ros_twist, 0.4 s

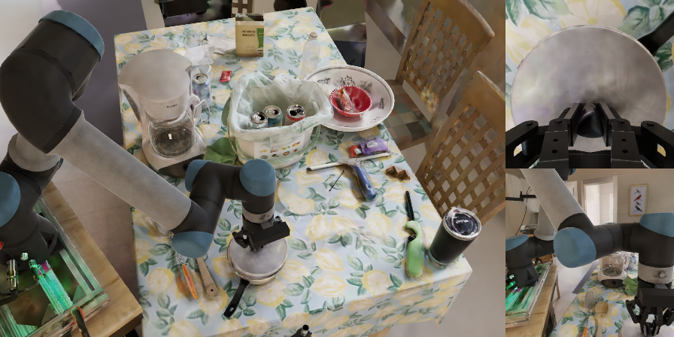R 458 -377 105, 0 0 -100, -96 29 0, 18. Camera 69 -816 1141, 41 48 -78, 77 -64 0

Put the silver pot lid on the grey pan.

twist: {linear: {x: 0.000, y: -0.001, z: -0.010}, angular: {x: 0.00, y: 0.00, z: 0.00}}
gripper: {position: 0.000}
